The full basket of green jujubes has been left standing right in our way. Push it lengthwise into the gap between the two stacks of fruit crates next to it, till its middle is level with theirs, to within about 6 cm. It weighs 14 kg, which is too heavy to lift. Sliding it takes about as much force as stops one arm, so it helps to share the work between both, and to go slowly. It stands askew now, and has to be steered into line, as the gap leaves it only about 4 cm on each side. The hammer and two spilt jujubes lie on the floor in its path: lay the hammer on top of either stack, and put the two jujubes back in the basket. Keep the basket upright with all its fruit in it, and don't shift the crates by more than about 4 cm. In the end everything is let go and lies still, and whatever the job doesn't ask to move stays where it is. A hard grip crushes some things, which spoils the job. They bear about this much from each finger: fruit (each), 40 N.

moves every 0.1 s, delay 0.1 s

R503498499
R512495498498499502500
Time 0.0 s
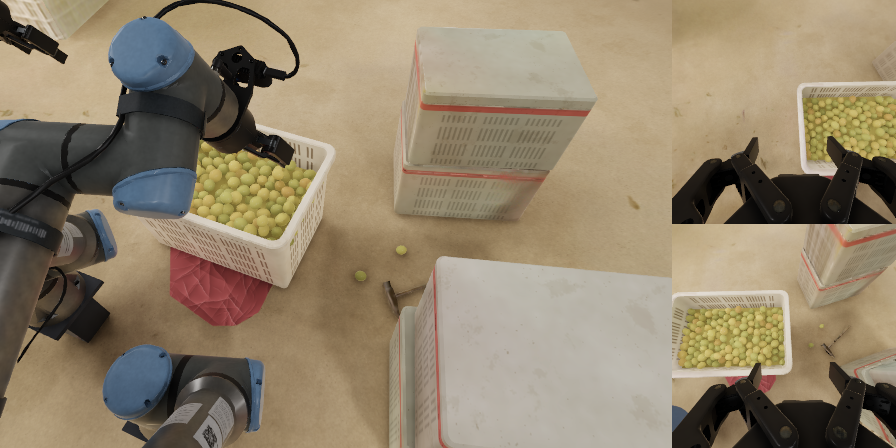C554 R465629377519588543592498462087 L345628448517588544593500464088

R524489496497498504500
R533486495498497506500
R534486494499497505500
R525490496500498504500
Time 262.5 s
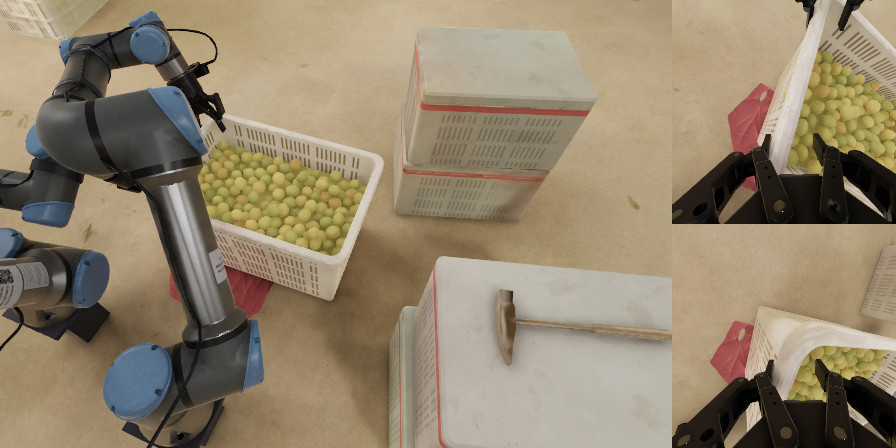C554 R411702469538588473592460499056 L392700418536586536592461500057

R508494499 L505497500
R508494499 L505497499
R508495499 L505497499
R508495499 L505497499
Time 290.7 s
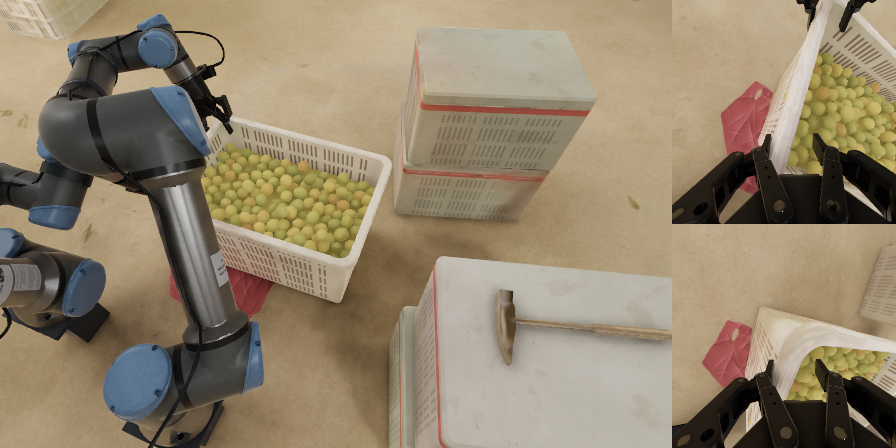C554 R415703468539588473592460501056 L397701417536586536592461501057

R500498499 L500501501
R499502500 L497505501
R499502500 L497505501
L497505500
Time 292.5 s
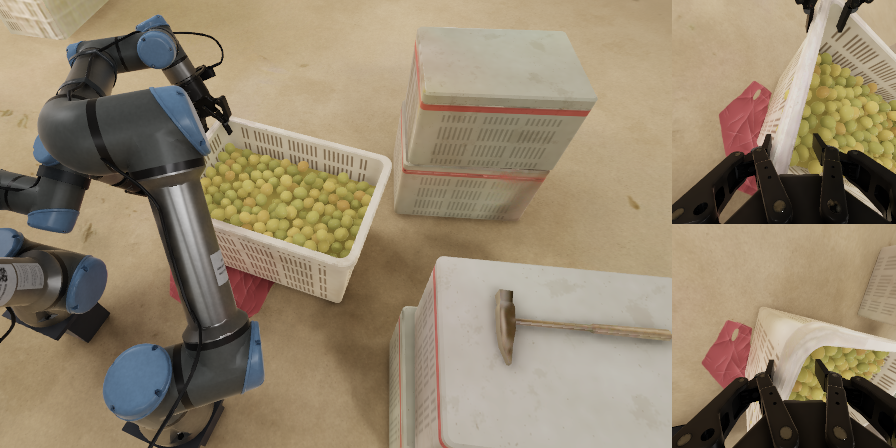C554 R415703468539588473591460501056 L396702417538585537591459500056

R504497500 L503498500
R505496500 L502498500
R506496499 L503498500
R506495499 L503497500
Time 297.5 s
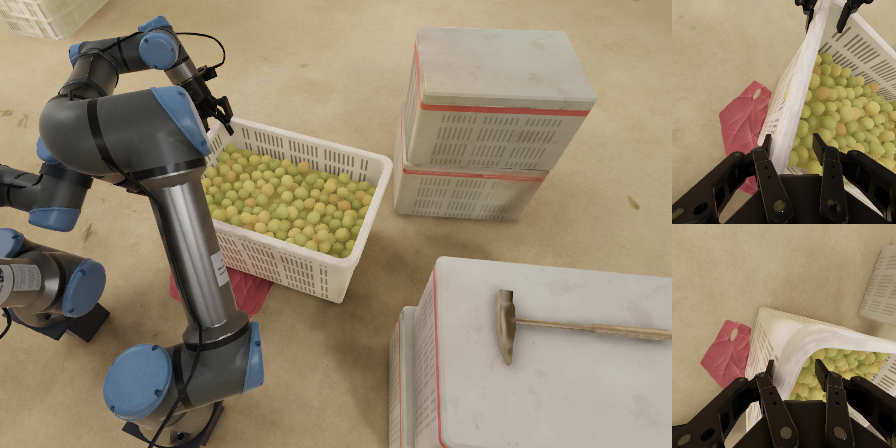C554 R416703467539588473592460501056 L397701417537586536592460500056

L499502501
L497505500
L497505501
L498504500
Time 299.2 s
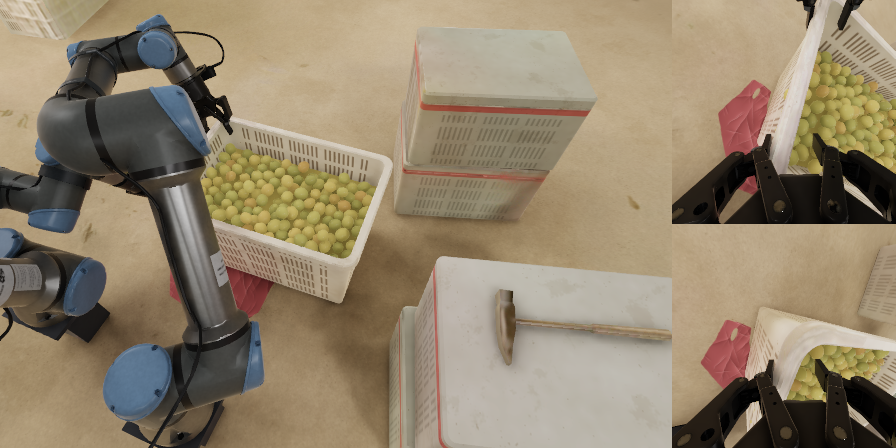C554 R416702467539588474591460500056 L397702416538585536591460500056

R506497499 L502498500
R507497499 L503497500
R507496499 L503497500
R507496499 L503497500
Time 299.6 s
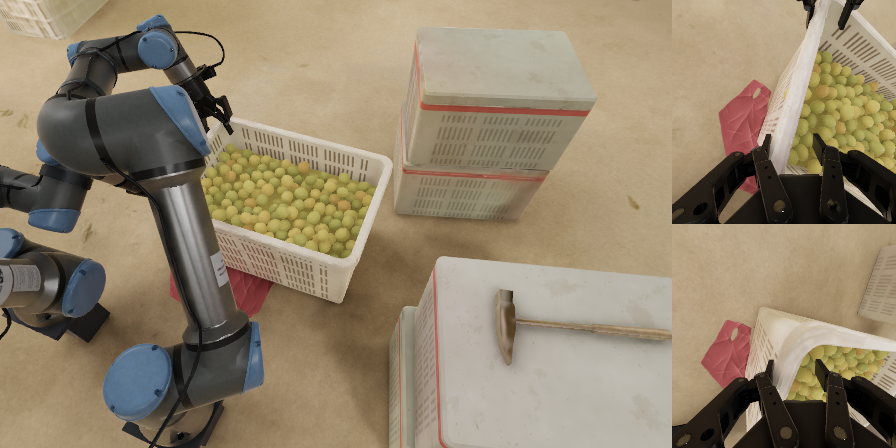C554 R416702467539588474592460501056 L398702416537586536592460500057

R507495499 L504496500
R508495499 L504496500
R508494499 L504495500
R508495499 L504495500
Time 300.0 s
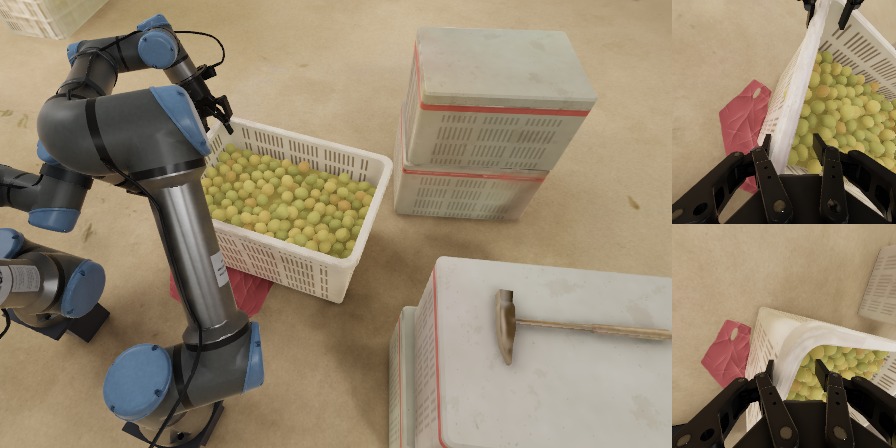C554 R416702467539588474592460501056 L398701416537586536592460500057

R508494498 L504495500
R508494499 L504495500
R508495499 L504495500
R508494498 L504495500
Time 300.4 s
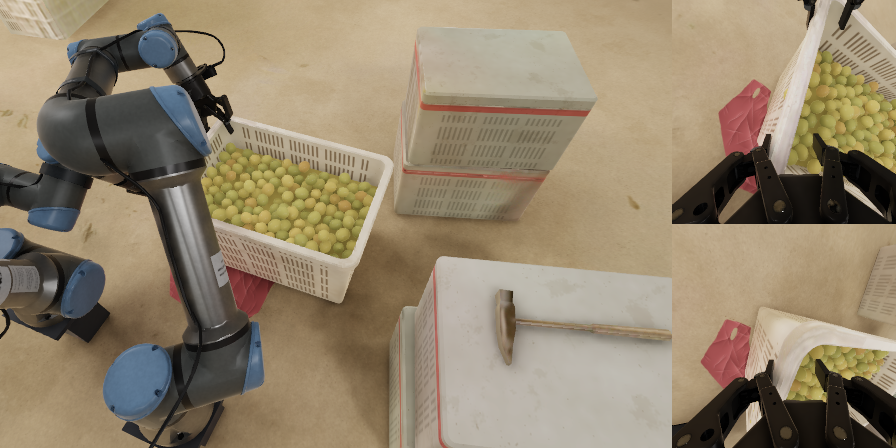C554 R417702467539588474592460501056 L398701416537586536592460500057

R508495499 L504496500
R508496499 L504497500
R508496499 L504497500
R508496499 L504497500
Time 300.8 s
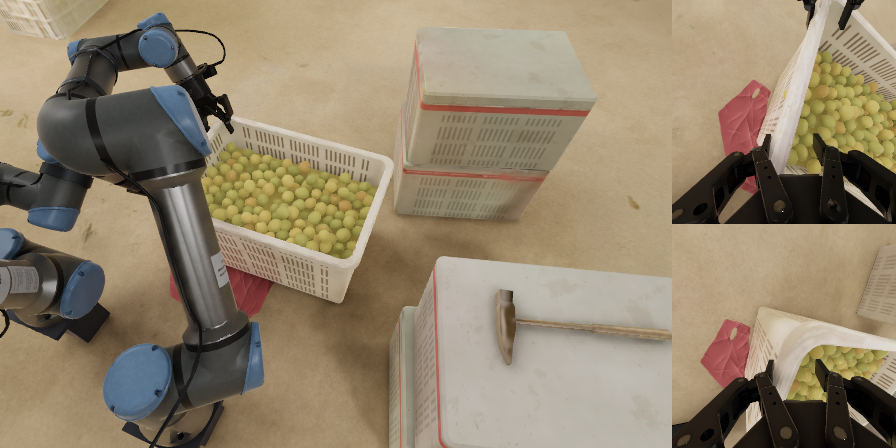C554 R417701467538588474592460500056 L398700416537586536592460500057

R508496498 L504497499
R508496498 L504497499
R508496498 L504497499
R508496498 L504498499
R509497498 L504497499
R509497498 L505497500
R509496498 L505497499
R509496499 L505497500
R509496498 L505497499
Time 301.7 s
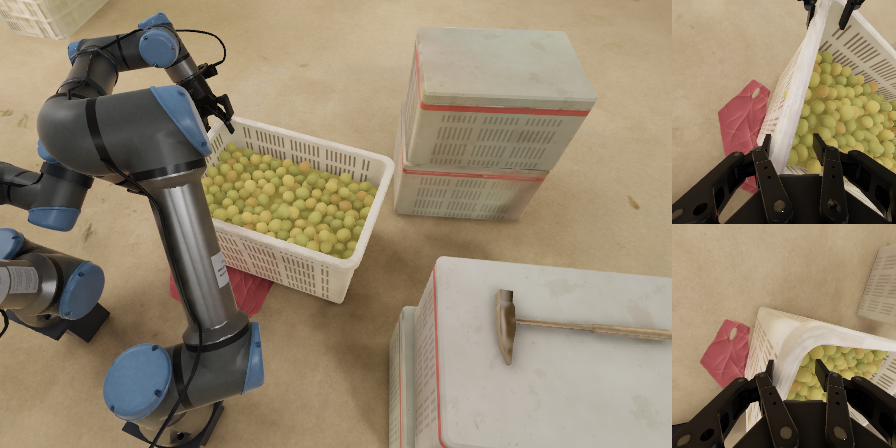C554 R417701467538589474592460501056 L399700416537586536592461500057

R509497498 L505498499
R508497498 L505498499
R508497498 L504498499
R508496498 L504498499
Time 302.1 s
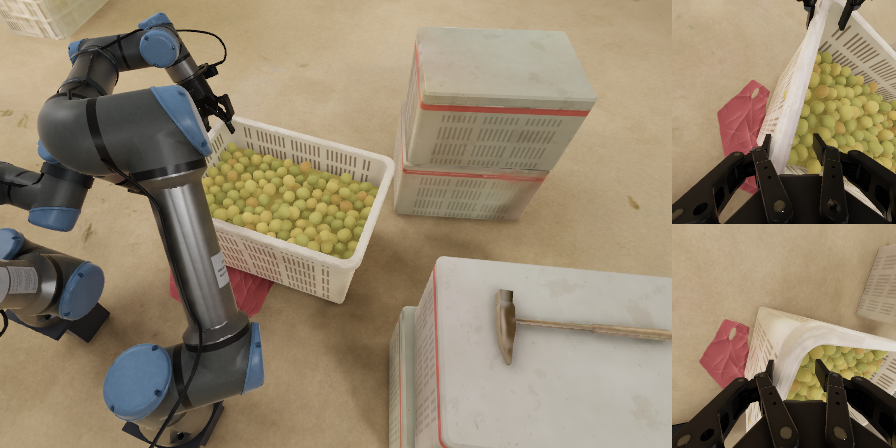C554 R418701467539588474592460501056 L399700416537586536592460500057

R508496498 L504497499
R500500500 L500500500500500500500
R500500500 L500500500
R501501499 L499499501
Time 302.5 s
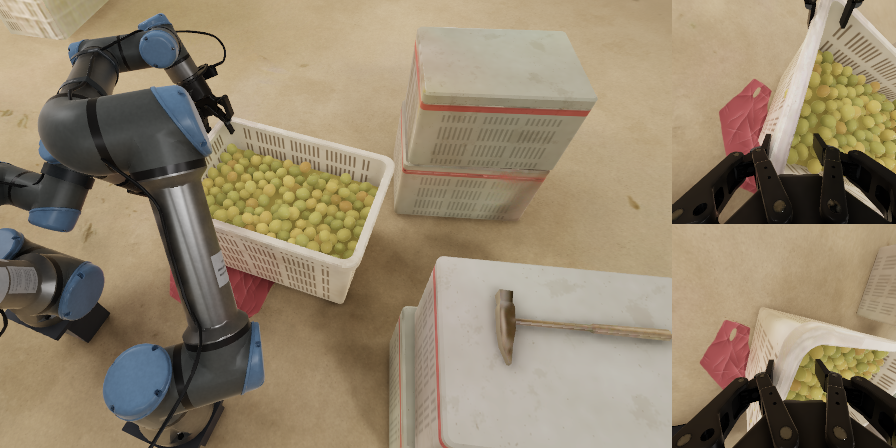C554 R417702467539588474592460500056 L398701415536586536592461501057

R496501501 L495501501
R496501501 L495500501
R497502501 L496500500
R500503500
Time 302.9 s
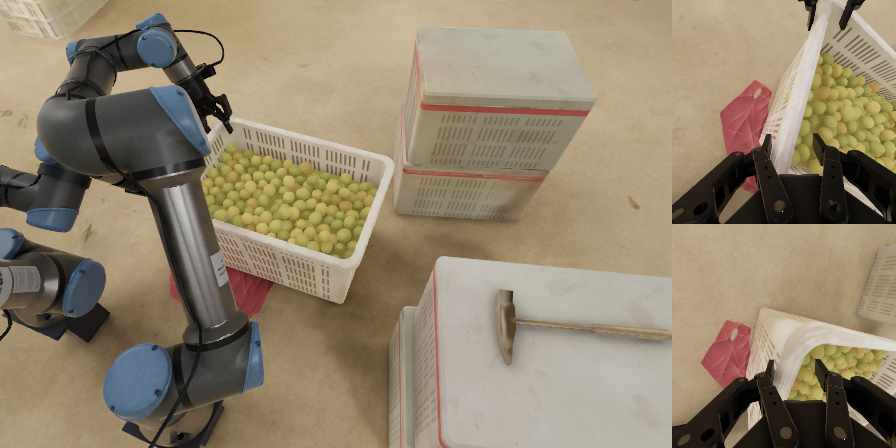C554 R416702467539588474591460500056 L397701416537586536592460500056

R500503500
R500503500
R500502500
hold
hold
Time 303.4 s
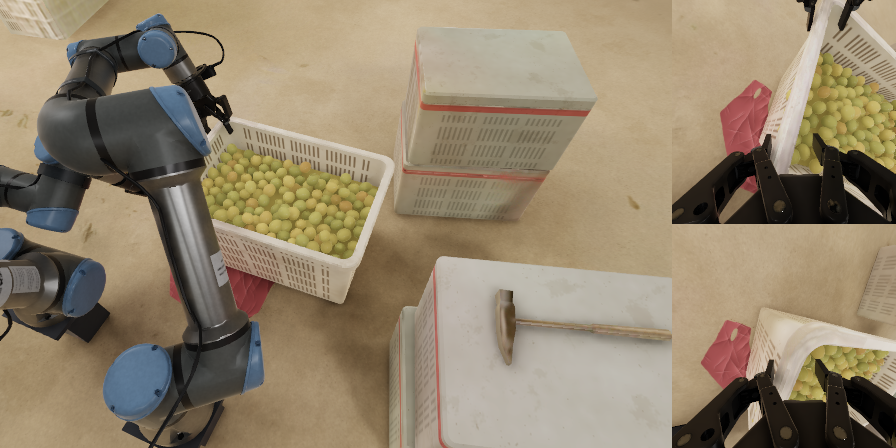C554 R416702467539588474591460500056 L397701416537586536592460500056

hold
R502500499 L501501501
R503500499 L503502501501500499500
R504500498 L504503501
R504499499 L504503500
R504498499 L503501500
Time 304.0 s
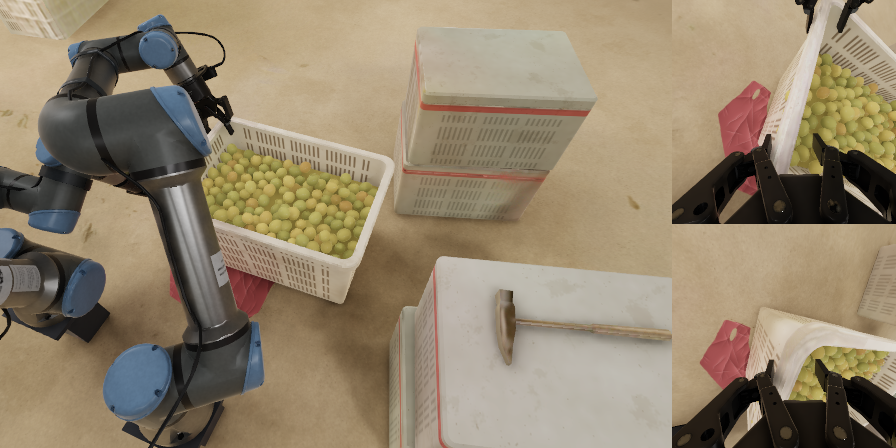C554 R417703467539588473591460501056 L398701416537585537592460500056

R504497500 L502500500
R504497499 L502498500
R505497499 L503498500
R506496499 L503498500
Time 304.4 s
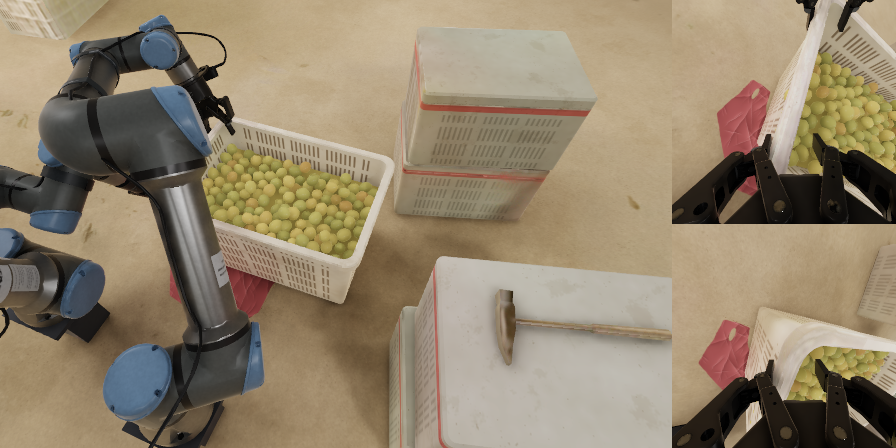C554 R417703467539588473592460501056 L399701416537585537592460500056

R507496499 L503498500
R507496499 L503498500
R507495498 L503497500
R507494498 L503497500
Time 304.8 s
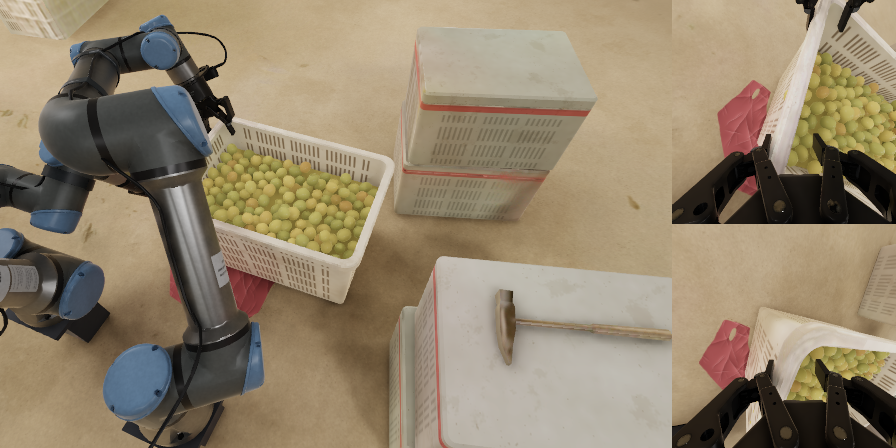C554 R418703467539588473592460501056 L399701416537585537592460501057

R508494498 L504496500
R508493498 L504496500
R508493498 L504495500
R509493498 L504495500
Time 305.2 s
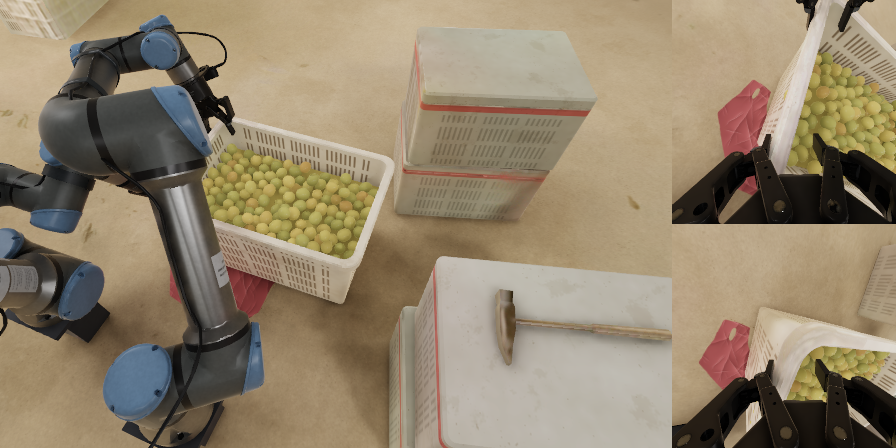C554 R418703467539588473592460501056 L399701416536586537592461501057

R509493498 L504495500
R509492498 L505495500
R509492498 L505495500
R509493498 L505495500
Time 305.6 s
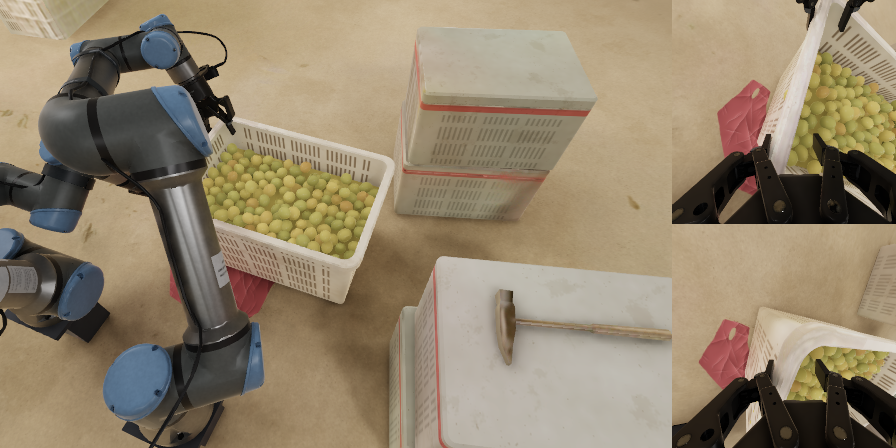C554 R418702467538588473592460501056 L399701416536586537592461501057

R508494498 L504496500
R508494498 L504496500
R508494498 L504496500
R509494498 L504496500
R509494498 L505496500
R509495498 L505497500
R509495498 L505497500
R509495498 L505497500
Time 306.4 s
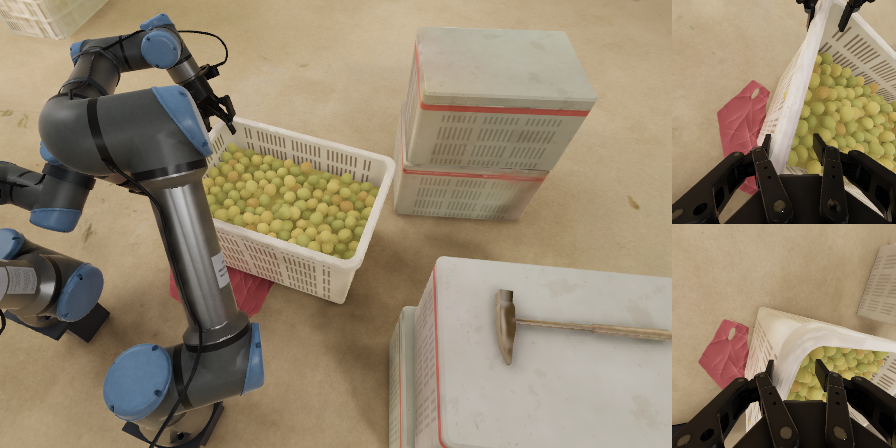C554 R418702467538588474592460501056 L400700416536586537592461501057

R509495498 L505497499
R509494498 L505497499
R509494498 L505497499
R509495498 L505497499
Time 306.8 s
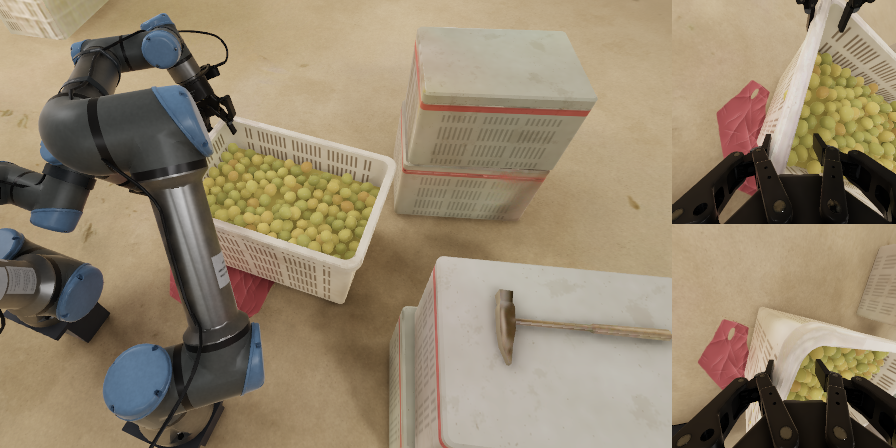C554 R419702467538588474592460501056 L400700416536586537592461501057

R509495498 L505497499
R509495498 L505497499
R509495498 L505497500
R509495498 L505497499
R509495498 L505497500
R509494498 L505497499
R509494498 L505497499
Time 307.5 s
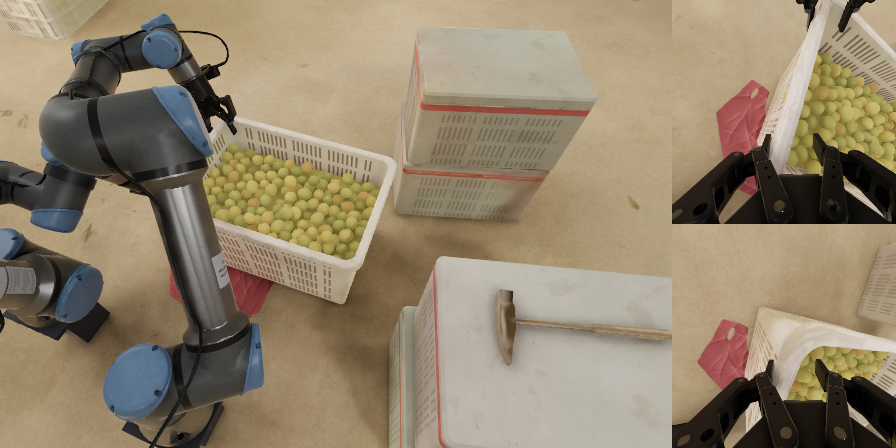C554 R419702467538588474592460501056 L400700416536586537592461501057

R509494498 L505497499
R509495498 L505497499
R509495498 L505497499
R509495498 L505497499
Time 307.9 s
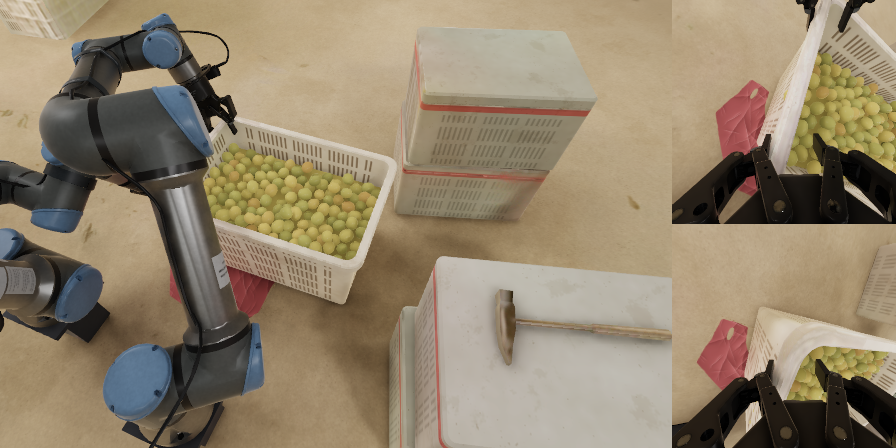C554 R419702467538588473592460501056 L400700416536585537592461501057

R509495498 L505497500
R500500500 L500500500500500500500
R500500500500500500500 L500500500
R498494502
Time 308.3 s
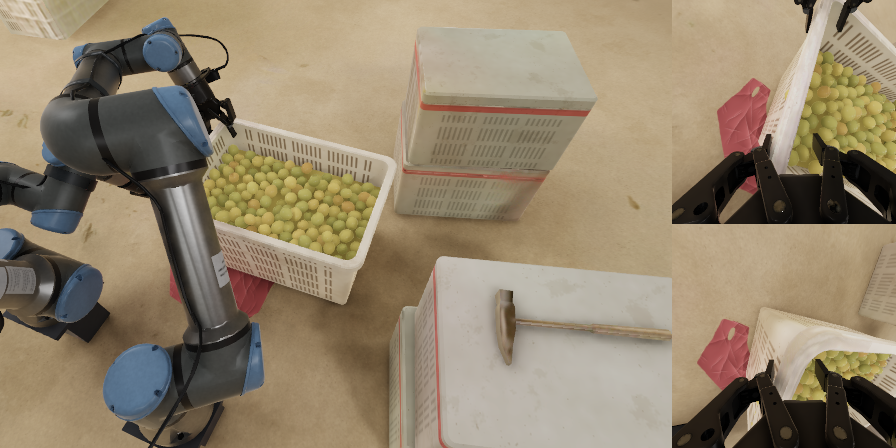C554 R418704466538588473592460501056 L400701415536586536592461501056

R497495501
R497497502
hold
hold
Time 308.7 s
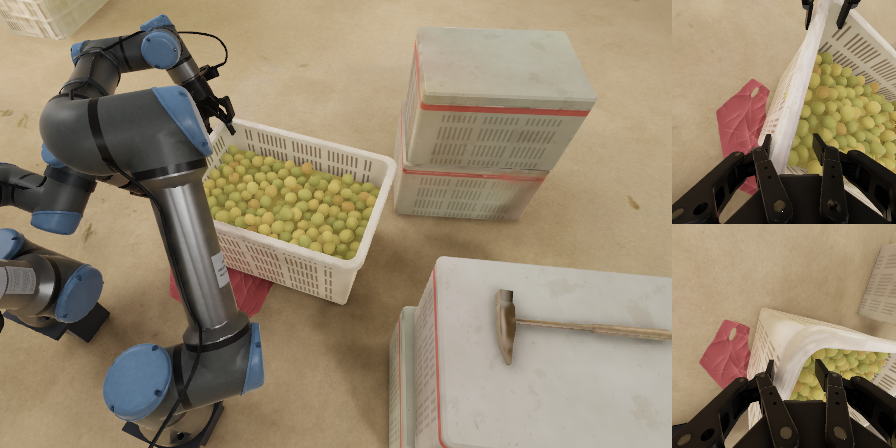C554 R418703467538588473592460501056 L400701415536586537592461501056

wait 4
R501500499 L500500500499500500500
R501499498501500498500 L499500500499501499500
R502499497
R502497497 L499501500
R502497498 L500501499
R503497499 L501500499
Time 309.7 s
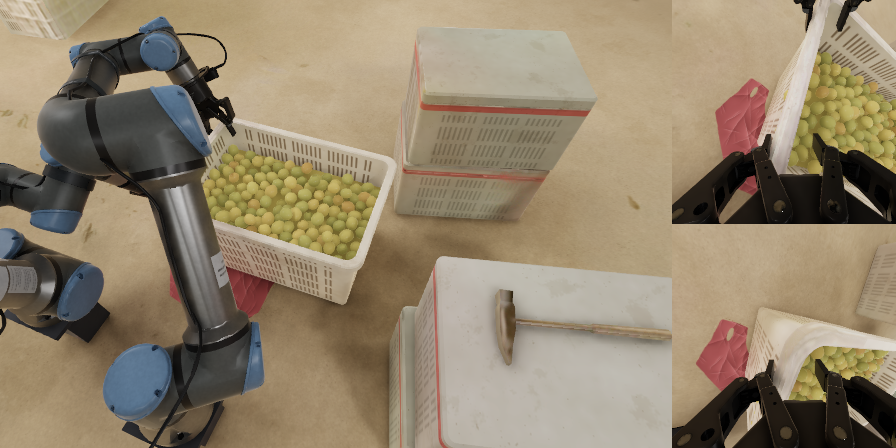C554 R418703466540588473591459500056 L400701415537586536592460500056

R504497499 L502499499
R504497499 L502498500
R505497499 L502498500
R506496499 L503498500
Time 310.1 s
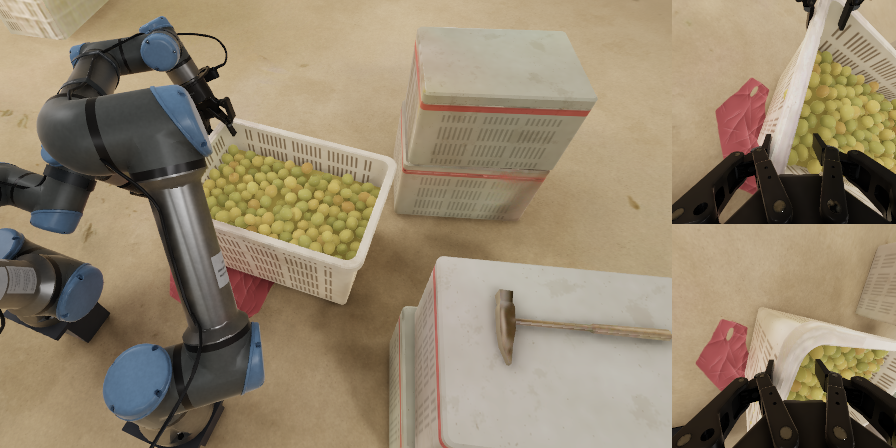C554 R419703466540588474591459500056 L400701415537586536592460501056

R506496499 L503497500
R507495499 L504497500
R507495498 L504496499
R507494498 L504496499
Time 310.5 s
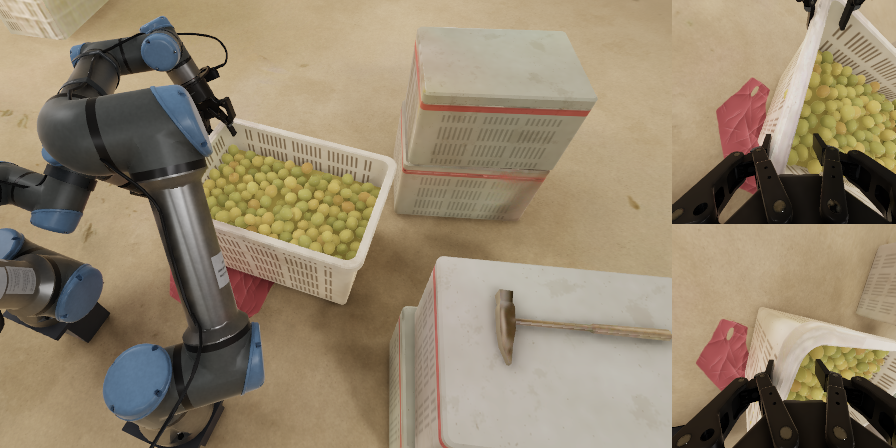C554 R419703466539588474591459500056 L400701415536586536592461501057

R507494498 L504495499
R508494499 L504495500
R508493499 L504495500
R508493499 L505495500
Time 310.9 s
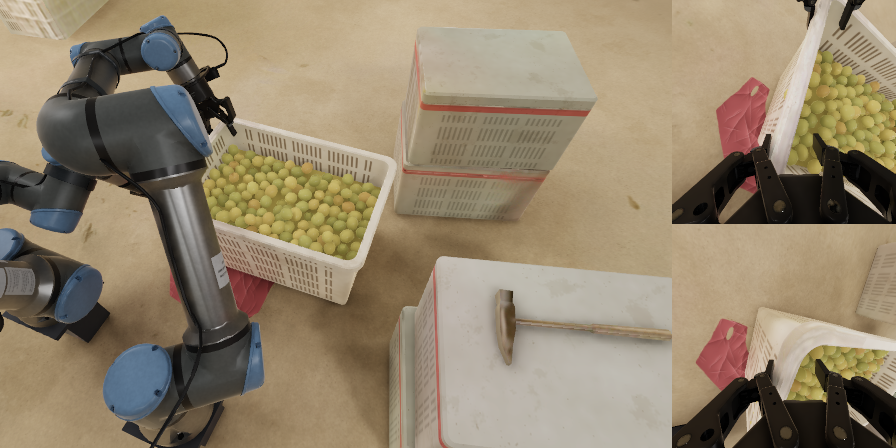C554 R419702466539588474591459500056 L400701414536586536592461501057

R508493499 L505495500
R508493499 L505495500
R508494499 L504495500
R508494499 L505496500
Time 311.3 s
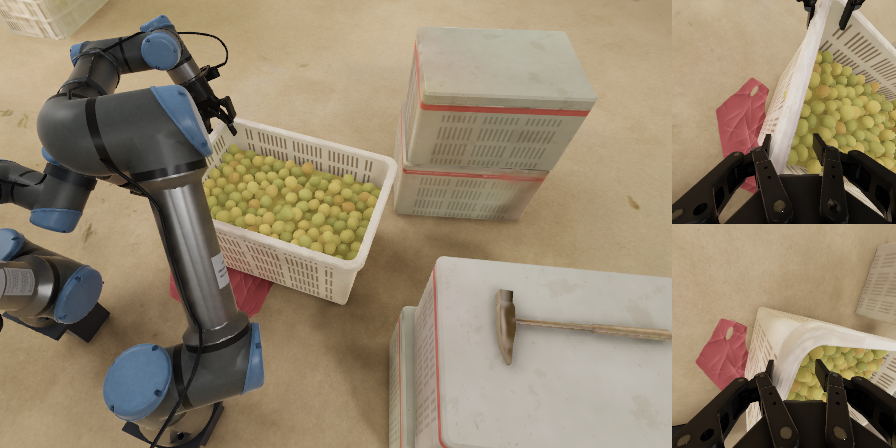C554 R419702466539588474591459500056 L401700414536586536592461501057

R508494499 L504496500
R508495499 L504497500
R507495499 L504497500
R508495499 L504497500
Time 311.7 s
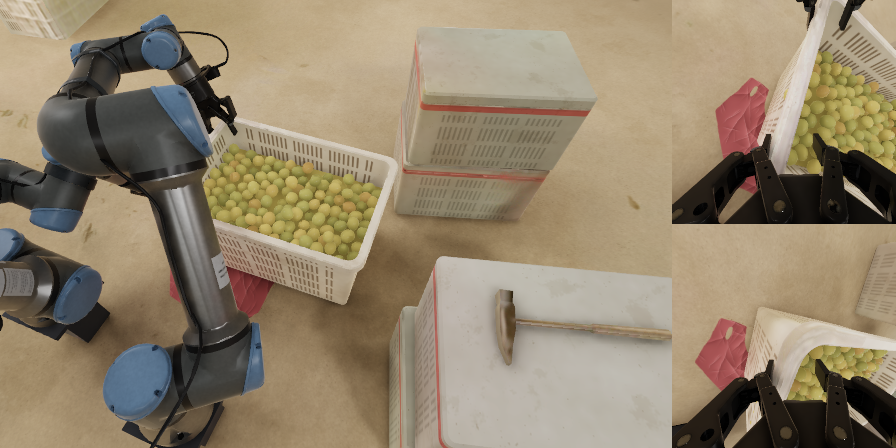C554 R420701465539588474591459500056 L401700414536586536592461501057

R508495499 L504497500
R508495498 L504497500
R508495498 L505497500
R508495498 L505497499
R508495498 L505497499
R508495498 L505497499
R508495498 L505497499
R500500500 L500500500500500500500
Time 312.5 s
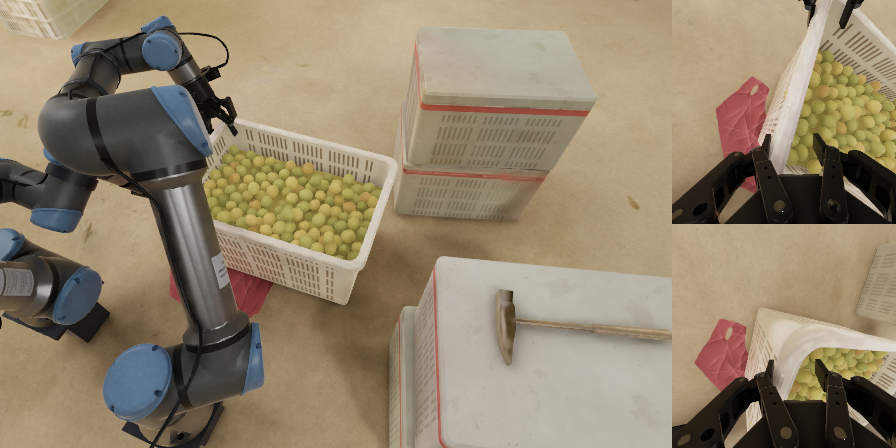C554 R419702466539588474591459500056 L401701414535587535592462502057

R500500500500500500500 L500500500
R499499501
R500497500 L499502499
R500498501
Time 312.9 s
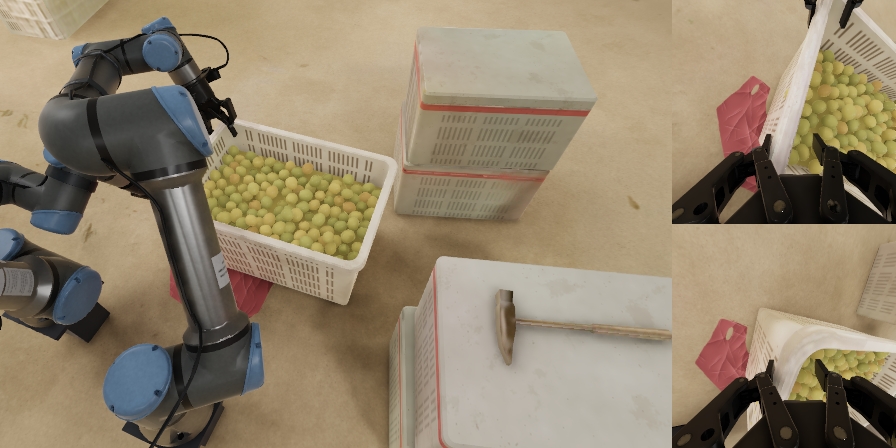C554 R419703466539588473591460501056 L401702414535587535592462502056

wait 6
R500499499 L500500501500500499500
R500498498 L500500501501501497500
R499498497 L500499501502501498500
R499499496
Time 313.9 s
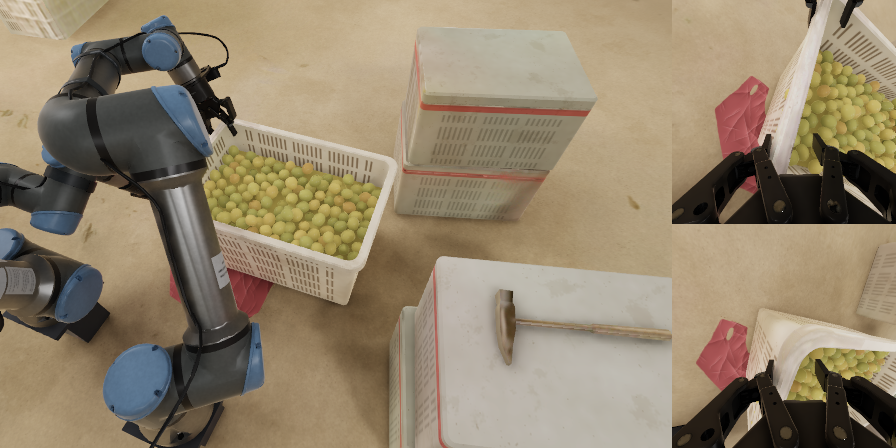C554 R419702466539588474592460500056 L401702414537586536592460501056

R500498497
R502499498 L502499500
R504499498 L502498500
R505498498 L503498500
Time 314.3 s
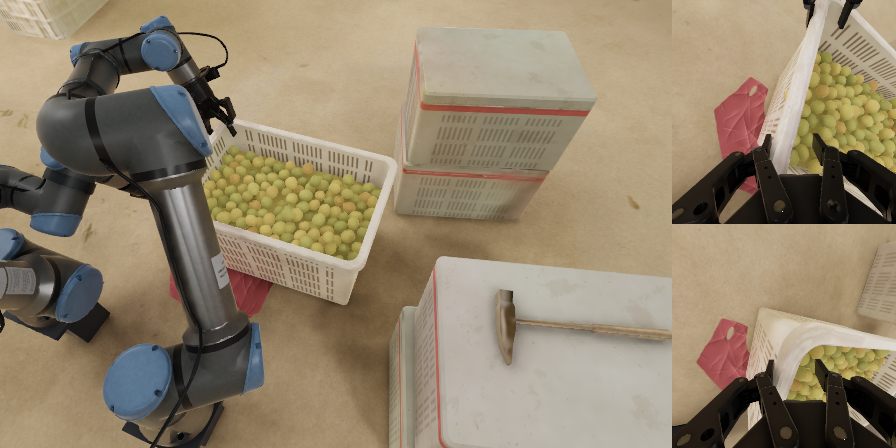C554 R419702465539588474592460500056 L401702414538585536592460500056

R506498498 L502498500
R507498497 L503498500
R507497497 L503497500
R507496497 L503497500
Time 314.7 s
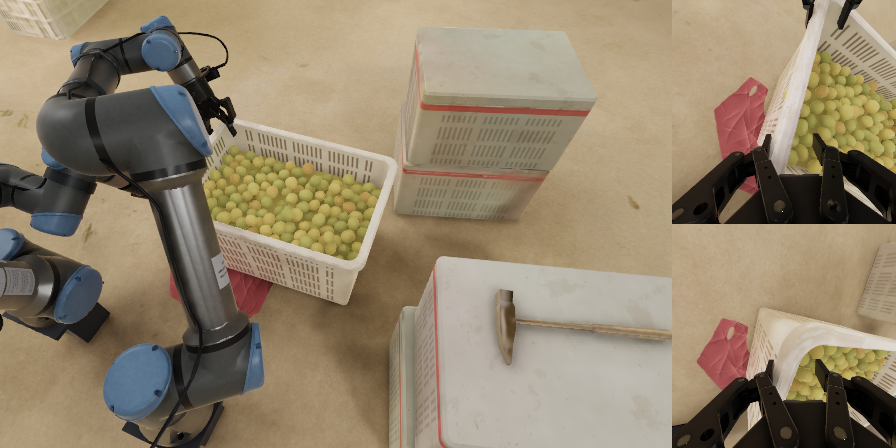C554 R419702465538589474592460500056 L401701414537585536592460500057

R507496497 L503496500
R508495497 L504496500
R508495497 L504495500
R508495497 L504495500
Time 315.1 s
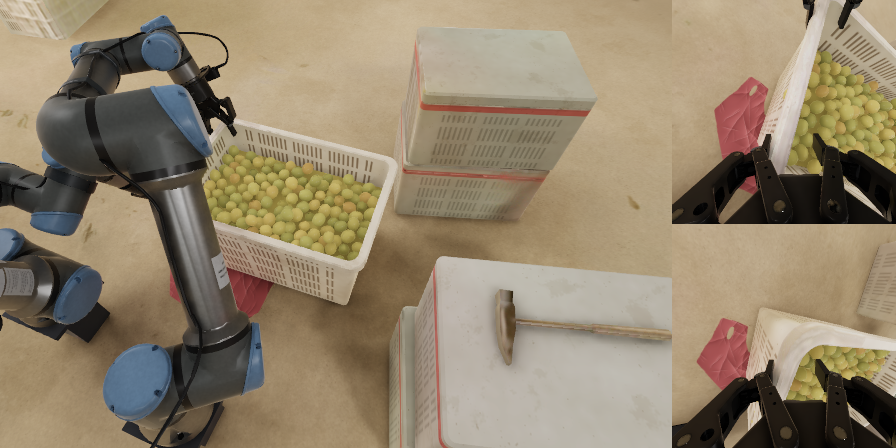C554 R419702465538589474592460500056 L401701414537586536592460501057

R508495497 L504495499
R508495497 L504495500
R508495497 L504495500
R508495497 L504495500
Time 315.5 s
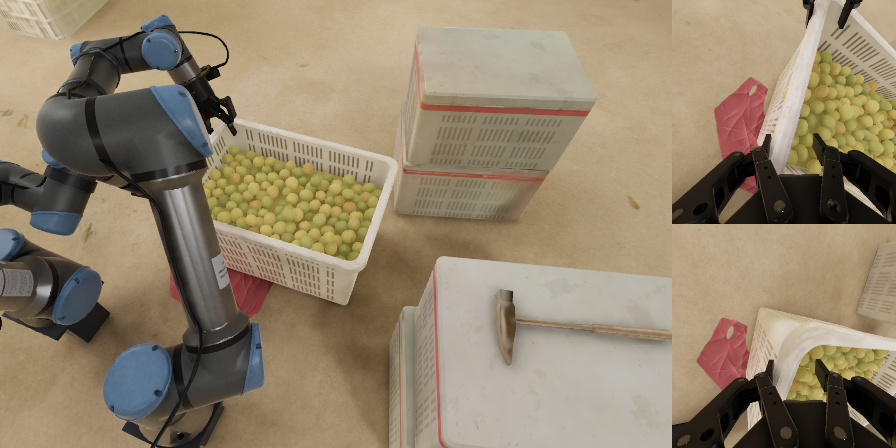C554 R419701465538589474592460500056 L401701413537586536592460501057

R508495497 L504496500
R509496497 L504496500
R508497498 L504497500
R508497497 L504497500
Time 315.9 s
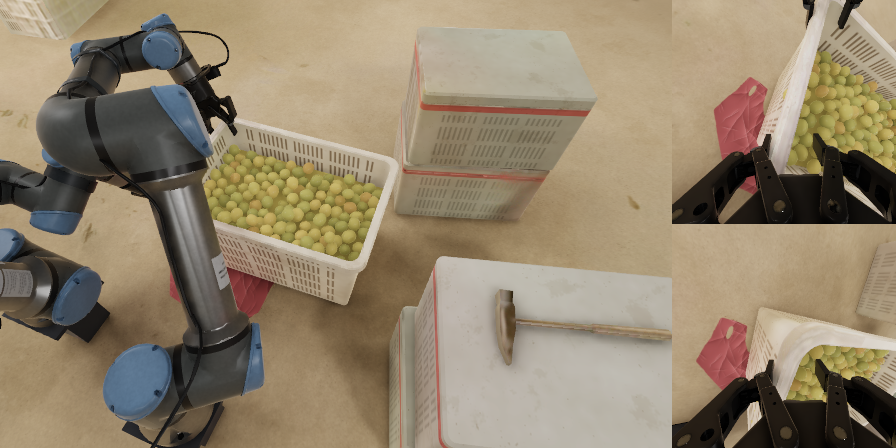C554 R420701465538589474592460500056 L402700413537586536592461501057

R509496497 L504497500
R509497497 L504497500
R509496497 L504497500
R509496497 L505496499
R509496497 L505496499
R509497497 L505497499
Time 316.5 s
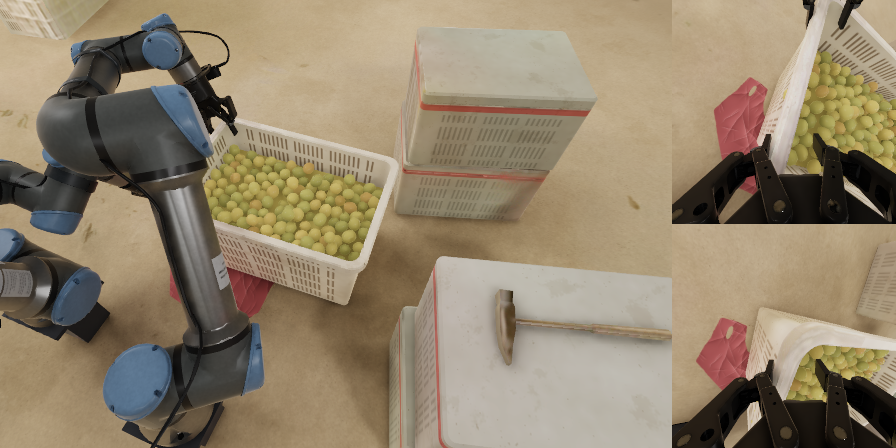C554 R420701465538589474592460500056 L402700414536586536592461501057

R509497497 L505497499
R509497497 L505497500
R500500500500500500500 L500500500500500500500
R500500500 L500500500
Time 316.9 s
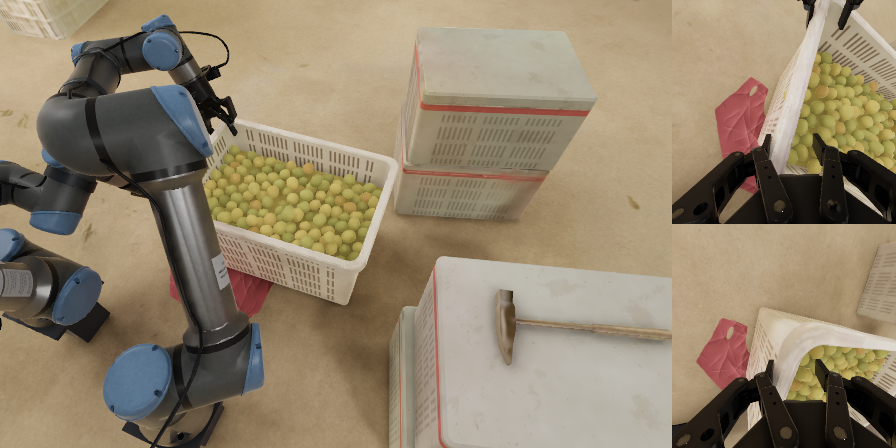C554 R419702465538589474592460500056 L401701413536586536592461501057

R497498500 L500497500
R492496501 L502497501
R493497500
R495499501
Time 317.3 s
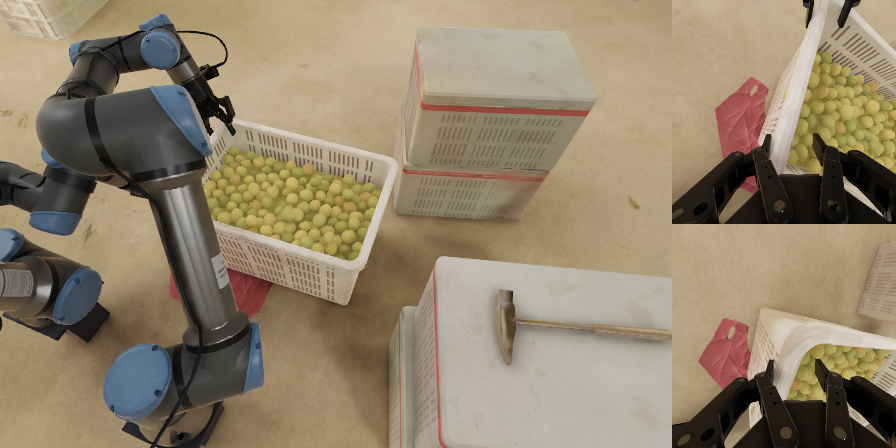C554 R418701465538589474592460500056 L401701413536586536592461501056

hold
hold
R499502499
R499502499
R500502499
R500502500
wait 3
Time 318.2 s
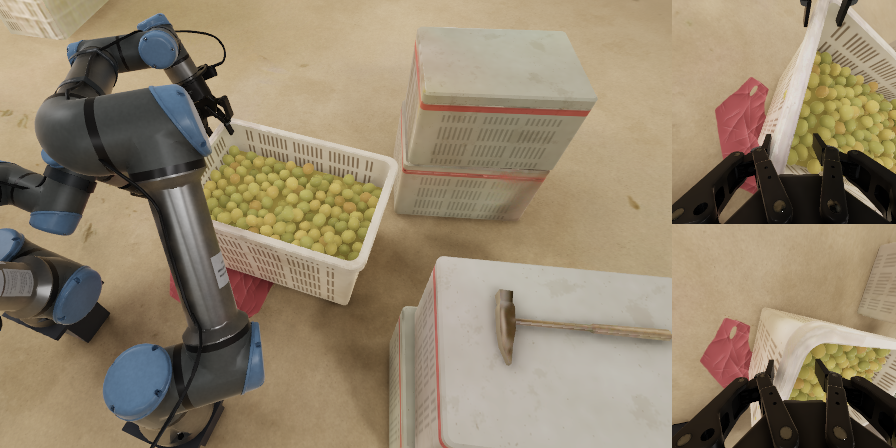C554 R417701466538589474592460500056 L401701414536586536592461501056

hold
R501501499
R503502499500500498500 L500500500501501499500
R504503498 L500501500
R505502499 L500502500
R504503498 L499503500
